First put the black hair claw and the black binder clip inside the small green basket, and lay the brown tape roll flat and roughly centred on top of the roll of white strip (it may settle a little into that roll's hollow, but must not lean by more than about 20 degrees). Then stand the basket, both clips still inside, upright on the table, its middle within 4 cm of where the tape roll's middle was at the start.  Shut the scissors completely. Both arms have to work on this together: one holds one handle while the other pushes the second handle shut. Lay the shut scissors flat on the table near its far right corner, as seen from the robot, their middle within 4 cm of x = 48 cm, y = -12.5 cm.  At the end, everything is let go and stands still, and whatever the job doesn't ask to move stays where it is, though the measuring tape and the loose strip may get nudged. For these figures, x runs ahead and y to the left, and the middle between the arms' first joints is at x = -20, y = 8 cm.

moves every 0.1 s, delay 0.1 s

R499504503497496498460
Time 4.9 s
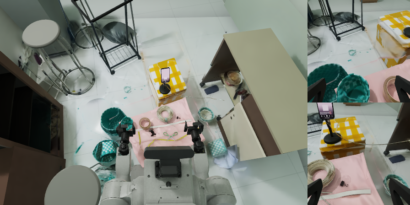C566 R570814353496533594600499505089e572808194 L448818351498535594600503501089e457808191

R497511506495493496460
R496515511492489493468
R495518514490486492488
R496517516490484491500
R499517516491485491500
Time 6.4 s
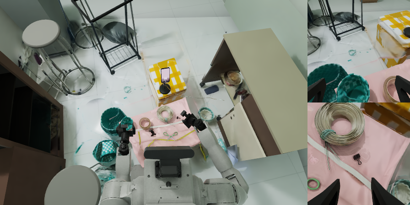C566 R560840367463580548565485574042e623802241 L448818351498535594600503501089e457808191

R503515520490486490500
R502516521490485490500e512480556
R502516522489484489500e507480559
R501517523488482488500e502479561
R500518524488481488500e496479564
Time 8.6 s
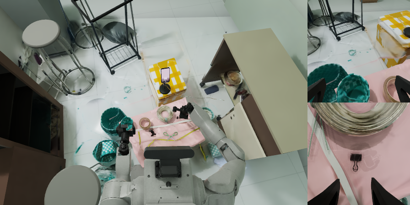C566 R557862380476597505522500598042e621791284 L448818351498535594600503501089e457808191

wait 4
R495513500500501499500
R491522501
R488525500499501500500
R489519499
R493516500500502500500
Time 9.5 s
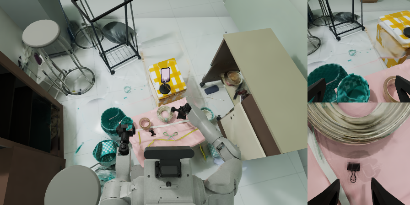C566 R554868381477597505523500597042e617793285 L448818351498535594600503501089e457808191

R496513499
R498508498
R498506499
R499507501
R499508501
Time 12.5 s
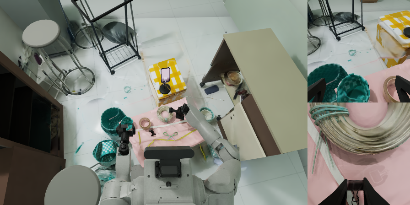C566 R550863379477597504523501597021e616794284 L448818351498535594600503501089e457808191

R504499502
R501503498
R500503498
hold
hold
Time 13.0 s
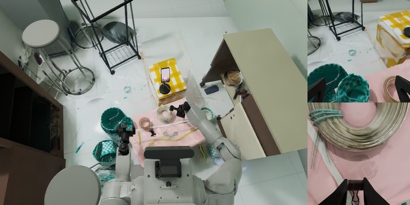C566 R551860381477597506524500597021e617792285 L448818351498535594600503501089e457808191

hold
R487496499500499500490 L500500493
R473492497 L500500487
R462490495500497501490 L500501482
R456488496501496502490 L500502481
R458488497501496502490 L500501482
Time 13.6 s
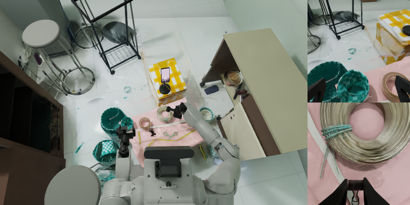C566 R544860379478597505523501597021e615793286 L449818347498536593600503501089e457806188

R472492498 L500501488
R472495497e481509501 L499500488
R467497496500498500490e476511501 L499500485
R458497495500497502490 L500498483e495489482
R466499492499497502490 L501502486e495491486
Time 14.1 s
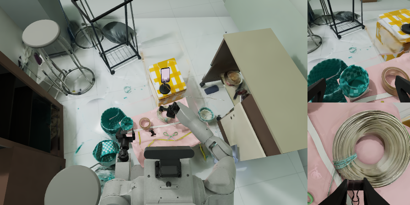C566 R527855379477597506519498598021e605796289 L449818339498535594600503501089e457802180

R470499494500497501490 L500501486
R468499496500498501490 L500500485
R464499496500498501490e471509502 L500498484
R469497496e474509499 L499502486
R465497494499497502490 L500501493
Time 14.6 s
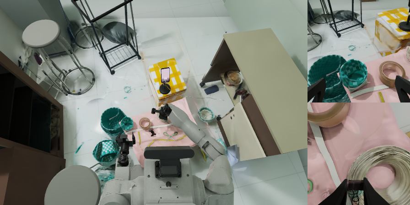C566 R512856376475597505515499599021e595799290 L449818332498536593600503501089e457797173

R464500493499497501490
R463501494500497501490 L500498501
R471498496e475506498
R469497496e472507497
R465498495500498501490
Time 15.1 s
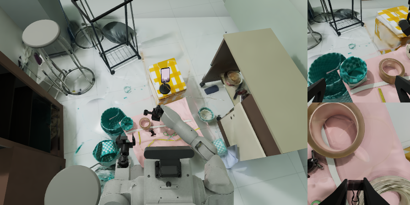C566 R497856373474596504512500599021e584802291 L449819331498536593600503501089e457796171

R460500493500496501490
R469499495500497501490
R470498497500498501490e472504497
R467498497500498501490e467504496
R461499495500498502490
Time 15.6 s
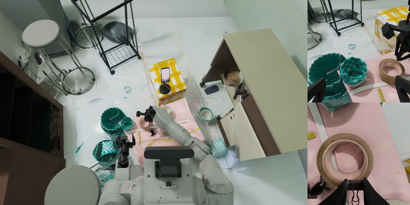C566 R483856371474596503509499600021e571803290 L449819331498536593600503501089e457796171

R466499491499497502490
R467498493500496501490
R466498496500497501490e469499498
R464499497501497501490e465498497
R468496495500498502490
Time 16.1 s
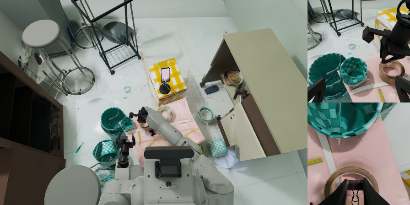C566 R468857369473596502505500600021e558803290 L449819331498536593600503501089e457796171

R466496492499497502490
R466498495500497501490
R462499496501497501490
R470497496
R468499495500497501490
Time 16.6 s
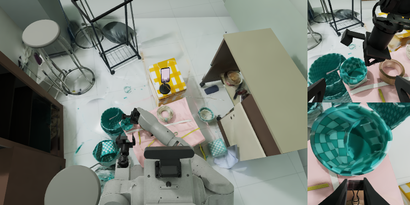C566 R454858366471596500502501600022e546801290 L449819331498536593600503501089e457796171

R468503497500497501490
R478503499
R484508496
R489514498
R495516498
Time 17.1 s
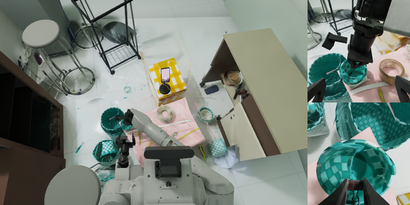C566 R441860365470595500499499600022e536798290 L449819331498536593600503501089e457796171

R497506499e501497505 Le498500500
R498507499
R499510500
R501510504
R499507502
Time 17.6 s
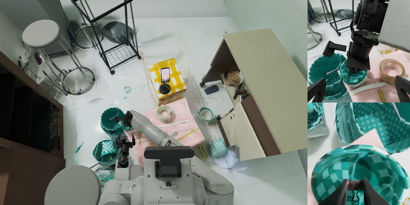C566 R440866363470595499499501600022e534797290 L449819331498536593600503501089e456796171

R498506501
R496505500e501497505
R496505499e502497506
R500505502
R501503504
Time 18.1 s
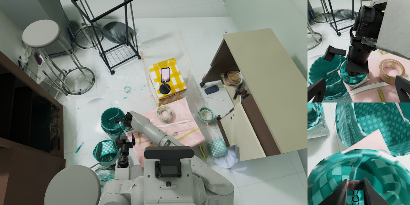C566 R439870363470595499498501600022e534796291 L449819331498536593600503501089e456796171

R501501502
hold
R499498501
R498498501
R499498501
hold
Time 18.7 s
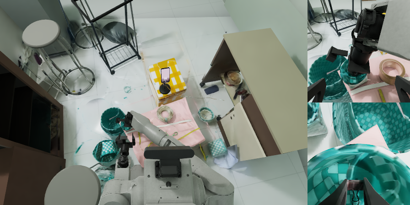C566 R440871363470595499499501600022e534796291 L449819331498536593600503501089e456796171

hold
hold
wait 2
R500500500500500500514
R499500500500500500511
R500500500500500500509
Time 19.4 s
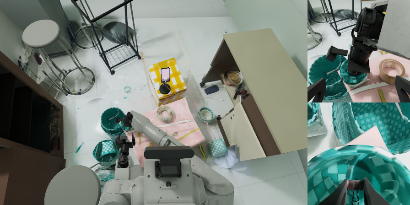C566 R440871364470595499498501600026e534796291 L449819331498536593600503501089e456796171

hold
hold
hold
R500486500
R501472500
R505469502
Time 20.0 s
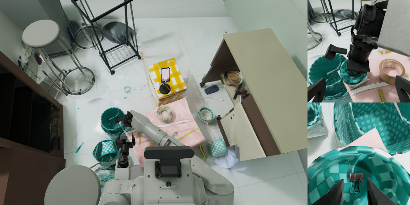C566 R439867363469595499498501600031e535796292 L449819331498536593600503501089e456796171

R511475505
R523488507501502499500
R533497509500504499500
R540503510500505499500
R542506509500505499500
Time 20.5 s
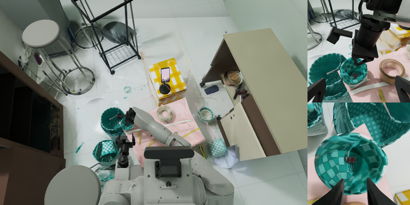C566 R446855367468595501501499600031e544798294 L449819331498536593600503501089e456796171

R542507508499505499500
R528506504499503499500
R527504505499503499500
R531502506499504500500
R533501507499504500500
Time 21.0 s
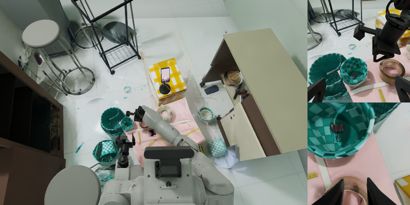C566 R463857372469595503507499600031e556801293 L449819331498536593600503501089e456796171

R529505506500503499500
R525506504500503499500e510506491
R520504502e506507489
R515504499499502500500
R512503498
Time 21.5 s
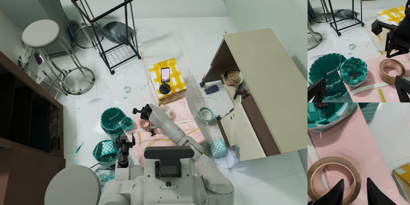C566 R475857376470595506513498599031e562803291 L449819331498536593600503501089e456796171

R512502500
R513503502499502500500
R511502501e498505492
R508502499e495505490
R505504497
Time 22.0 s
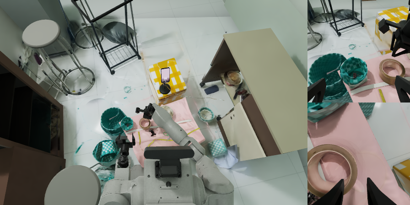C566 R482857378470595506515499599031e565804290 L449819331498536593600503501089e456796171

R501503495499500500500
R501501498
hold
Re495502495
Re495502495
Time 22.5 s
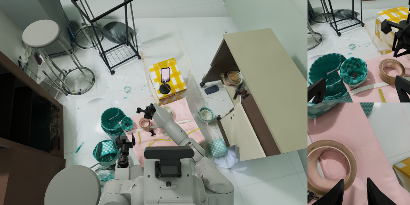C566 R483858378470595506516499599031e564805288 L449819331498536593600503501089e456796171

R498501497
R497500498
hold
hold
hold
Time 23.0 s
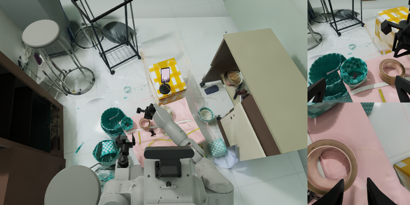C566 R483858377470595505516499599031e563805287 L449819331498536593600503501089e456796171

hold
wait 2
R498509498500500500507
R496518496500500500507
R494522496
R494520497
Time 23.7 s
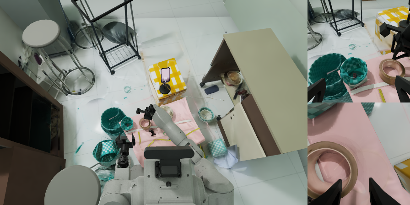C566 R482862377470595505515499599037e561805286 L449819331498536593600503501089e456796171

R494515500
R495510502e488501496
R496507501e489501496
R496506500
R496507500
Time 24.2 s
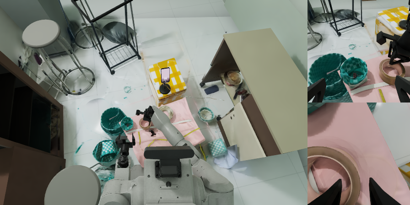C566 R480868377470595505516500599037e556806284 L449819331498536593600503501089e456796171

R497508501
R498508501
R498504501
hold
hold
